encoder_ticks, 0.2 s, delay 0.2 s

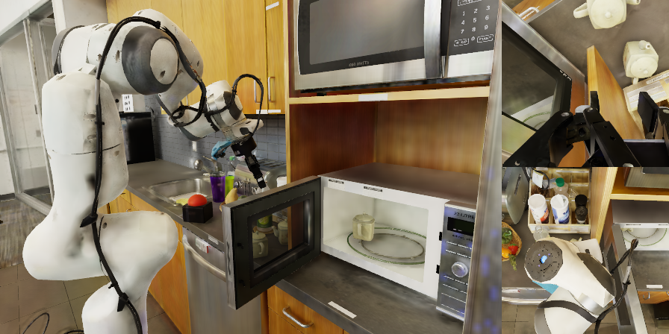R joints 54 -12 -37 -125 -33 124 78, 550 79 256, 29 -26 -92, 69 72 2, 43. Camera -231 -559 504, 74 65 -19, 65 -76 -4
2662,1915,1631,621,1675,3461,2932,43

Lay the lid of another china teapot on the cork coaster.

2684,1993,1580,654,1876,3453,2806,44
